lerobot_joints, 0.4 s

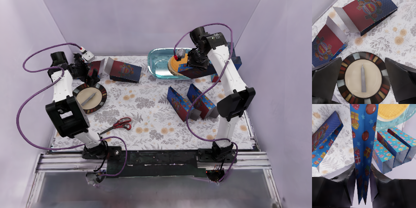R joints 22 110 125 -83 6 -61, 393 -202 267, 38 2 -93, 92 -15 37, 23. L joints 26 88 73 -40 46 54, 376 372 201, 68 -48 -56, -64 -76 -13, 91. Camera -220 27 942, 49 0 -87, 2 -100 1
{"right_j1.pos": 21.7, "right_j2.pos": 110.2, "right_j3.pos": 125.0, "right_j4.pos": -83.3, "right_j5.pos": 6.2, "right_j6.pos": -61.2, "right_grip.pos": 26, "left_j1.pos": 25.6, "left_j2.pos": 87.7, "left_j3.pos": 73.3, "left_j4.pos": -40.0, "left_j5.pos": 46.2, "left_j6.pos": 54.3, "left_grip.pos": 99}

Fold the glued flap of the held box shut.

{"right_j1.pos": 15.9, "right_j2.pos": 111.7, "right_j3.pos": 121.1, "right_j4.pos": -86.7, "right_j5.pos": 17.4, "right_j6.pos": -65.2, "right_grip.pos": 0, "left_j1.pos": 25.6, "left_j2.pos": 87.7, "left_j3.pos": 73.3, "left_j4.pos": -40.0, "left_j5.pos": 46.2, "left_j6.pos": 54.3, "left_grip.pos": 100}
